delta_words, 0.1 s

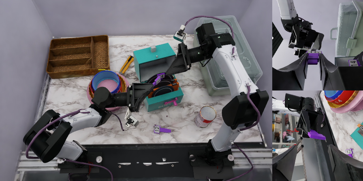R 124 640 443, -96 27 -11, 18 84 51, 62. L 49 684 382, 99 -17 -1, 16 98 12, 20. Camera 956, -1 88 48, 100 1 0

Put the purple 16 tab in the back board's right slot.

R left 30 up 8 away 2 tipnear 8 ccw 2 open 1 L left 28 up 8 near 1 tipaway 15 ccw 8 tipright 1 close 20
